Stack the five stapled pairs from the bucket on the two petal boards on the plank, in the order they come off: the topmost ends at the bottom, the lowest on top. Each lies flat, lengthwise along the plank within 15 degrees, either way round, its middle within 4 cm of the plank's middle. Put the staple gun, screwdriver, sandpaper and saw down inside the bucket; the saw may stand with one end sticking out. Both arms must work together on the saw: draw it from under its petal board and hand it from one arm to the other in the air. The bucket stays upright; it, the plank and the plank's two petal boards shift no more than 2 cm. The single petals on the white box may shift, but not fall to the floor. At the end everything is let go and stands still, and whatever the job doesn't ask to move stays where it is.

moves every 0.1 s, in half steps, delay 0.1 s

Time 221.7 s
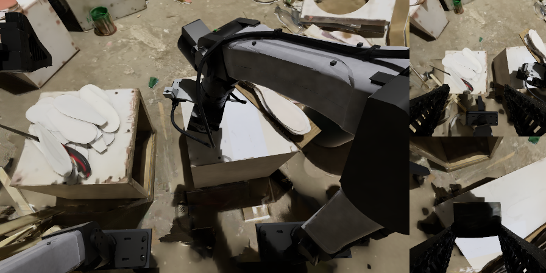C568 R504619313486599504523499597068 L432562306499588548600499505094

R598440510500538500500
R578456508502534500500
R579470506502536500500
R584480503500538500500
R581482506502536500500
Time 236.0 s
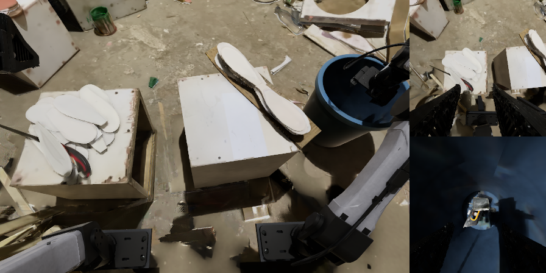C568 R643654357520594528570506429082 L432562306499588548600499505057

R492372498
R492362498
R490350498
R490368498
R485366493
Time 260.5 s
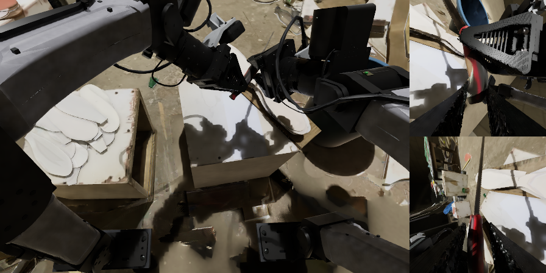C568 R529592331458561567542579455032 L522590316579561490549428451034

R500502498498500500477
R500502498498500500478
R500502498498500500478
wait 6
L502498500502500500528
L502500500502500500528
L500498500500500500524
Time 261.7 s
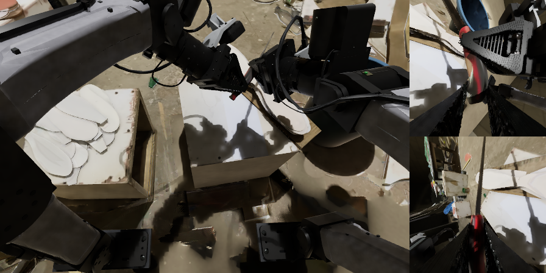C568 R529593331458562567542578454023 L522590316579561491549428450047

R500492502
R499486504
R499486506506500501490
R499486506506500501490
R499486506506500501490
R499486506506500501490 L475482501
R499486506506500501490 L452464503
R499486506506500501490 L451460501
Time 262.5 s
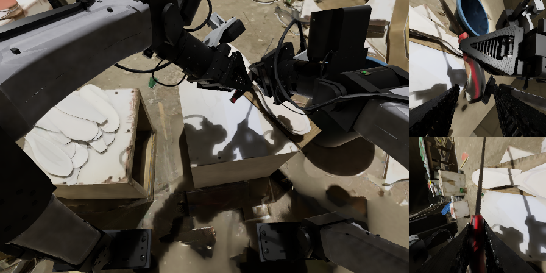C568 R529594330459564565543577452023 L521590316579561491549429450060

R527484516501512504490 L442452501
R553482528494522509490 L441452489
R562482533491526510490 L448454486496506499500
R574486535485532513490 L441452487497506497500
R575506529477532513490 L440452484494506499500
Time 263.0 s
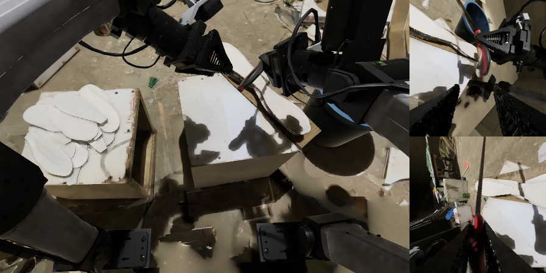C568 R536589335464561571535579450023 L510581320579561495551430449060

R567516519475528513490 L446456484492506498500
R569518520472530514490 L467474482492506498500
R572516518472530516490 L487498477488508497500
R566516517474528517490 L499512479486506499500
R570516518471530518490 L501510486488506497500
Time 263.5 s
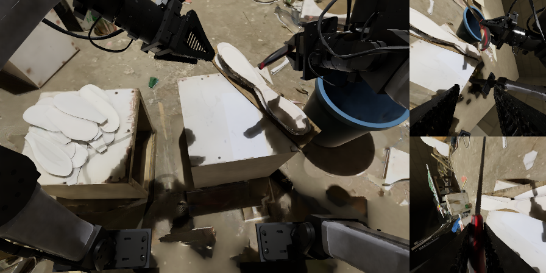C568 R550587342475565572519576438023 L502574320579562496550432447060

R570518516471530520490 L501510488488504497500
R562518514471528518490 L502510490488504497500
R567520513471530518490 L501510494490502498500
R569520514469530520490 L500510498492502498500
R565522511471528518490 L502508502
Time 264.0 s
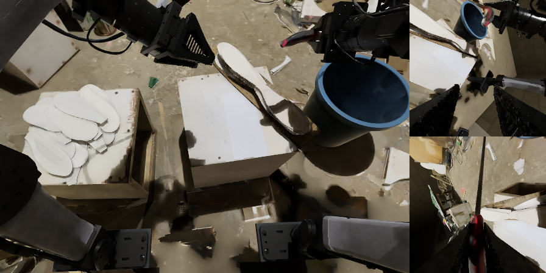C568 R564585349483569570500571430023 L502574318579561492549430448060

R572524510471532520490 L499506504
R572526508469534520490 L499502504
R566526507469532520490 L499498504
R572526508469534520490
R575530505466536521490
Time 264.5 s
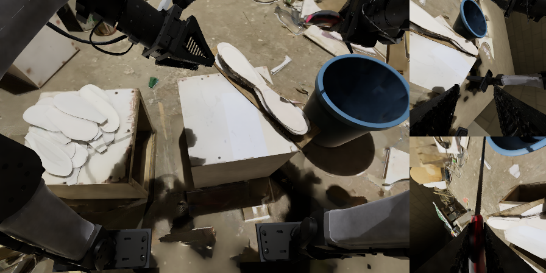C568 R578583357489574567480564426023 L503575318579560490548428450060

R567532503467532519490
R571534502465534519490
R574536500463536520490
R566536497465534521490
R572554492465534521490
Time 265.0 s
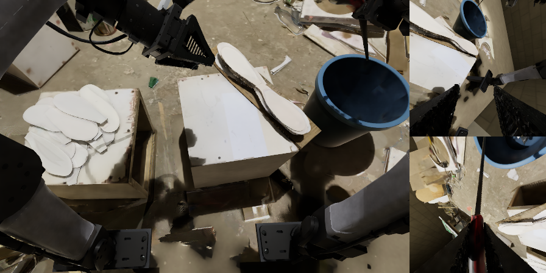C568 R592580364496578562461556427023 L503575318579560490548428449060

R569572485460534524490
R550570480465526521490
R541590474465518519490
R530606466467510517490
R529604472472506516490
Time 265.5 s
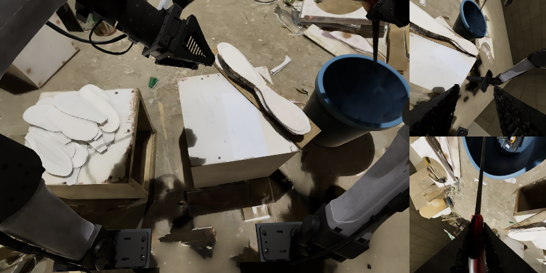C568 R604586368499584555446545429023 L503575318579560490548428449060

R532614475474504515490
R532624476474504515490
R529626480476500515490
R528630484478498514490
R530632486478498514490
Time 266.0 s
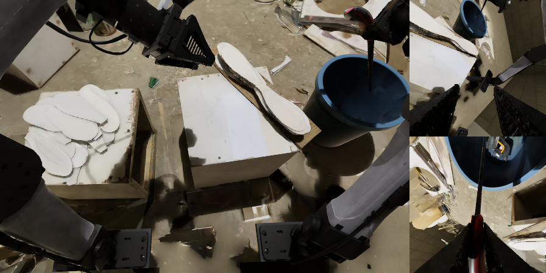C568 R611602366497589546441536427023 L503575318579560490548428449060

R526624485480496514490
R526624485482496516490
R524622485482496516490
R522612484484496515490
R523610487486496515490
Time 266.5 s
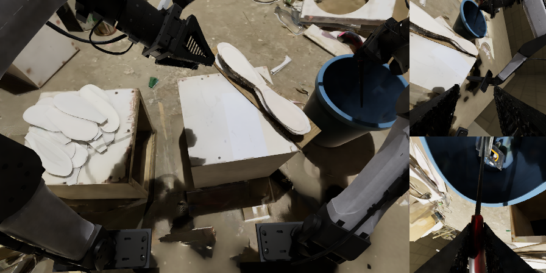C568 R617619366495592539440529425023 L503575318579560490548428449060

R525606489486496515490
R525600489488496516490
R524604485486496515490
R517606477486496517490
R511596478486496517490
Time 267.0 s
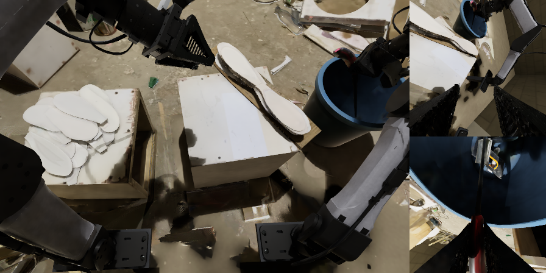C568 R624634367492593536439524424023 L503575318579560490548428449060

R506590475486496515490
R500578473489496514490
R496570470491496514490
R496560472491496514490
R494564470491496514490
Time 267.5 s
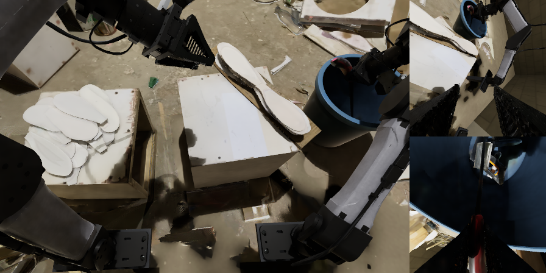C568 R627644368491594534439522424023 L503575318579560490548428450060

R491568465488496516490
R491564467489498514490
R489562467489498514490
R487564466488498516490
R486572462488498516490
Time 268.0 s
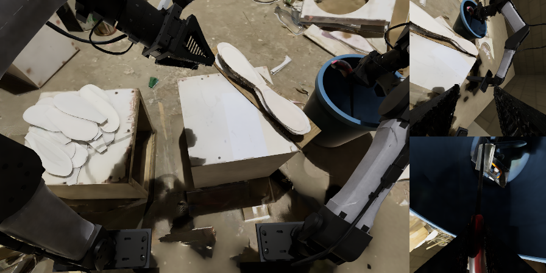C568 R629646368492593535440524424023 L503575318579560490548428450060

R485572460486498517490
R483566459486498517490
R482560461486498517490
R480554463486498517490
R480552463486496517490
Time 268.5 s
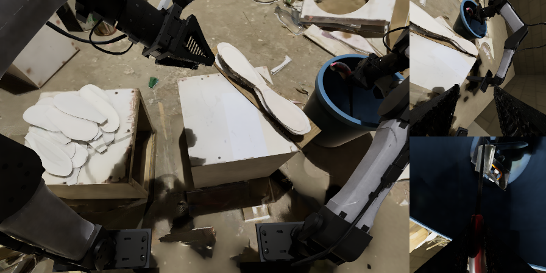C568 R630649368492593535440524424023 L503575318579560490548428450060

R480552463486496517490
R481546465488498516490
R485528474491500510490
R486508482494500507490
R488500489495498505490
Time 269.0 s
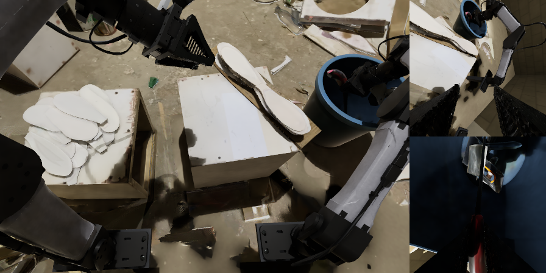C568 R629655364487594532439518423023 L503575318579560490548428450060

R491496494
R495494497
R498494502
R498494502
R500494502
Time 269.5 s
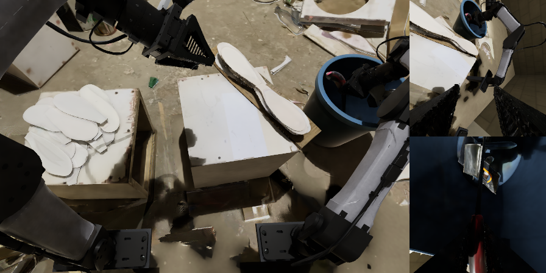C568 R628656363485594530440516422023 L503575318579560490548428450060

R500494502
R501494504
R501498504
R501498504
R501500504
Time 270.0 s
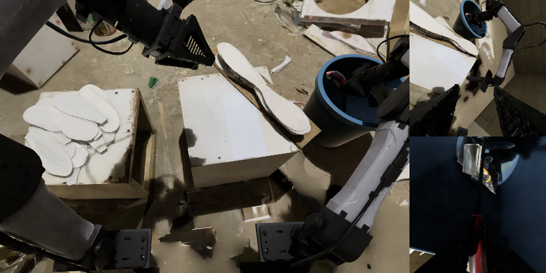C568 R627655363484594530440515422023 L503575318579560490548428450060

R501500504
R503500503
R503500503
R503500503
R501500504
R503500503
R503500503502502498529
R503500503502502498529
R502500502500500498524
hold
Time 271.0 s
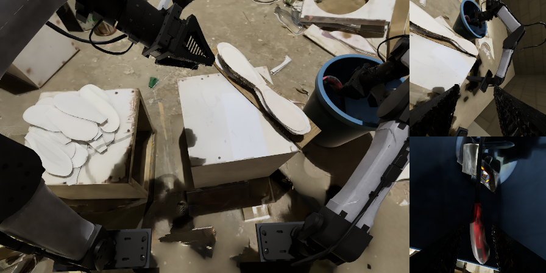C568 R627655363484594530439515422050 L503575318579560490548428450060

hold
hold
hold
hold
R504478491
R508454481
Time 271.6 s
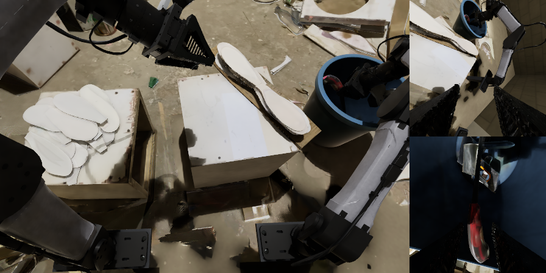C568 R627655363484594530439515422050 L503575318579560490548428450060

R505424468
R503392458
R499358440
R492340426
R483340414
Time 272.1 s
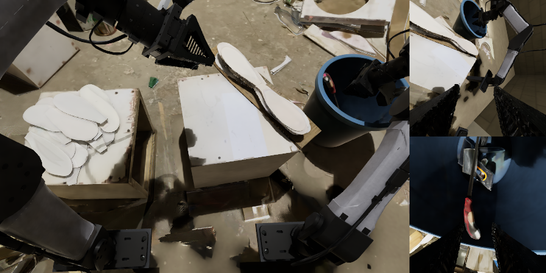C568 R627644358485594530439515422050 L503575318579560490548428450060

R476350408
R477400429
R482448451495498505500
R484486470494498507500
R483502474492498508500
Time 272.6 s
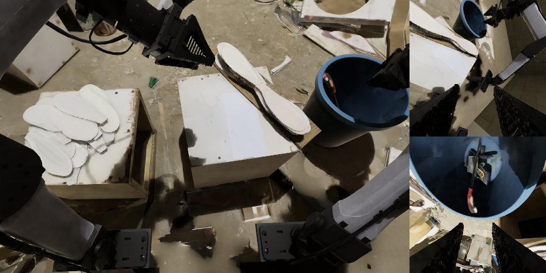C568 R626622348488594533439520423050 L503575318579560490548428450060

R487498477492498506500
R488494479495498505500
R491494484
R495494487
R497490493
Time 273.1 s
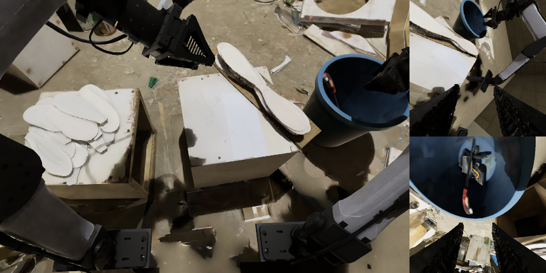C568 R624623346485594530439515422050 L503575318579560490548428450060

R500488498
R500486502
R502488502
R502494502
hold
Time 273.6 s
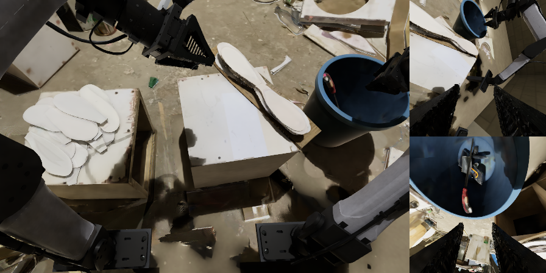C568 R624621345485594530439516422050 L503575318579560490548428450060

hold
hold
hold
hold
hold
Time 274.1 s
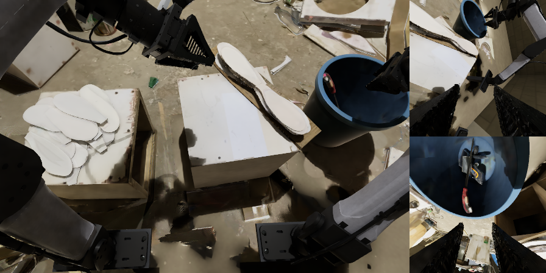C568 R624621345485594531439516422050 L503575318579560490548428450060

hold
hold
hold
hold
hold
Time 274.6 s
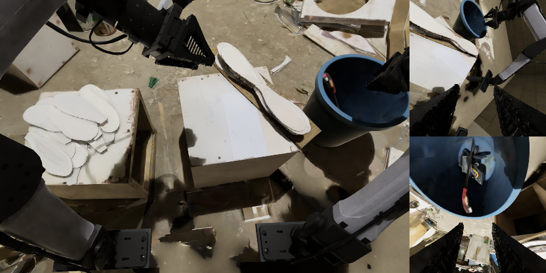C568 R624621345485594531439516422050 L503575318579560490548428450060

hold
hold
hold
hold
hold
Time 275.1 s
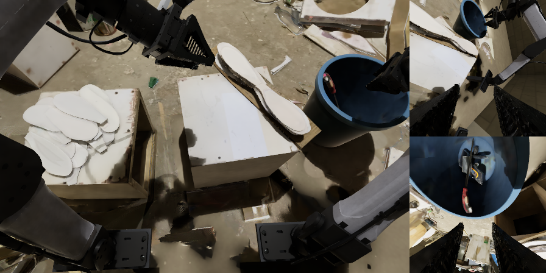C568 R624621345485594531439516422050 L503575318579560490548428450060

done
